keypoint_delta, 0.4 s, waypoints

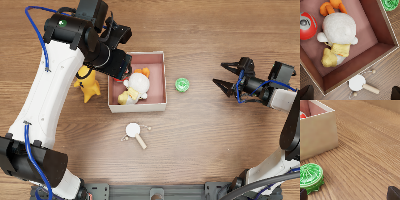R 246 801 357, -84 24 48, 50 3 86, 64. L -78 657 305, 35 93 11, 86 -27 -43, 64. Camera 895, 1 95 31, 100 -1 0

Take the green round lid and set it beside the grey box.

R501495502497500495500499503 L500500500504499498496501502
